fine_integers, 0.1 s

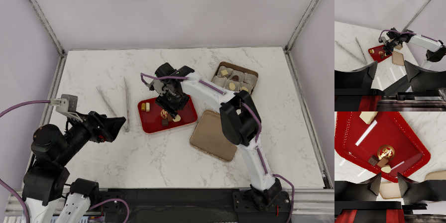R 352 -5 56, 15 18 -97, 81 -58 2, 50. L 183 194 312, 85 -51 -13, -38 -78 50, 87. Camera -169 7 955, 50 3 -86, 0 -100 -3
35193,-488,5590,-26943,-13909,-3276,4989,18338,19361,31158,19617,-60,14806,8700

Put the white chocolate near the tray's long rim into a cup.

34569,274,4888,-26845,-13870,-3264,4974,18333,19358,31163,19617,-67,14800,8700
